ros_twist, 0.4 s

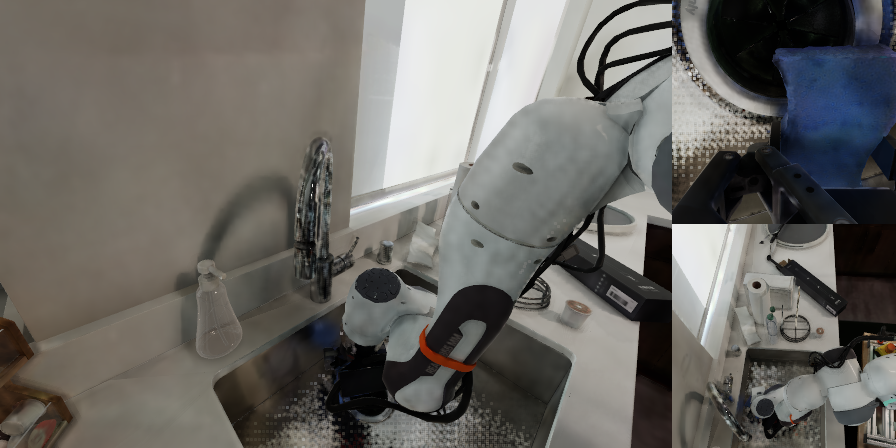R 611 190 -156, 27 -11 -96, 39 92 0, 65. Camera 271 487 434, 75 -52 -42, -55 -83 5

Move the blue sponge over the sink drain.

twist: {linear: {x: -0.059, y: -0.005, z: 0.082}, angular: {x: 0.00, y: 0.00, z: 0.00}}
gripper: {position: 0.025}
